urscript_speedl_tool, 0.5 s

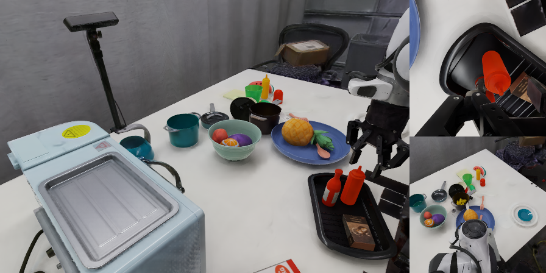R 368 396 472, -7 100 -6, 39 -3 -92, 54. Camera 512, -1 54 84, 100 3 0

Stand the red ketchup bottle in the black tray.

speedl(in_tool([0.099, -0.031, 0.046, 0.11, -0.01, 0.02]), a=5)
rq_move(1)
